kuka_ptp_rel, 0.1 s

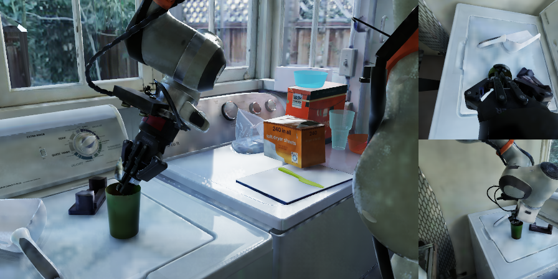R joints -8 11 -4 -127 48 127 45, 550 1 111, 13 56 -82, 99 -6 12, 7. Camera -45 367 403, 67 -69 -28, -71 -70 0

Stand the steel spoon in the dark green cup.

GRIP(0.2)
